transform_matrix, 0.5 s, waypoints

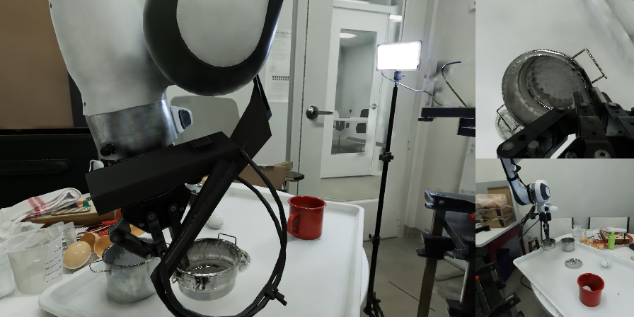R 554 196 107, -13 -19 -97, 62 75 -23, 8. Camera 345 485 323, 38 -90 -20, -92 -39 1
matrix: -0.775 0.619 -0.131 0.554 0.632 0.752 -0.189 0.196 -0.019 -0.229 -0.973 0.107; gripper: 0.008

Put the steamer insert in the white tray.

matrix: -0.749 0.645 -0.152 0.534 0.662 0.731 -0.165 0.196 0.005 -0.224 -0.975 0.066; gripper: 0.000
